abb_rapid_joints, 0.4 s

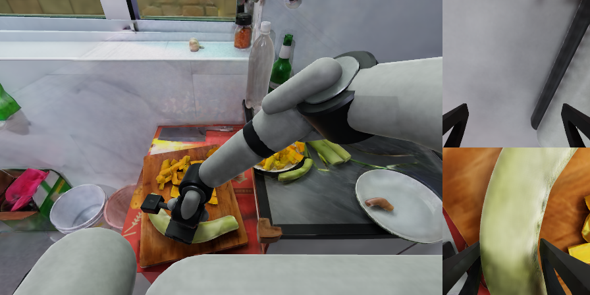R joints -74 -20 -119 -71 101 25 11, 319 168 -74, 6 26 -96, 97 -25 -1, 51. L joints 38 46 -4 -76 43 28 -1, 61 380 -385, 0 0 -100, 25 -97 0, 89. Torso joints 514. Base. Camera 64 61 508, 70 0 -71, 0 -100 0
T_ROB_R: MoveAbsJ [-73.8,-20.1,-119.3,-71.0,100.8,24.9,11.1], vmax, fine, tool0;
T_ROB_R: g_MoveTo 50.9;
T_ROB_L: MoveAbsJ [38.2,45.6,-3.6,-75.9,42.8,27.7,-1.2], vmax, fine, tool0;
T_ROB_L: g_MoveTo 89.0;
Set_torso [514.5];
Set_base [0.0,0.0,0.0];

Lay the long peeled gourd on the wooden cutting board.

T_ROB_R: MoveAbsJ [-73.4,-20.4,-119.6,-70.5,100.7,24.8,11.0], vmax, fine, tool0;
T_ROB_R: g_MoveTo 65.4;
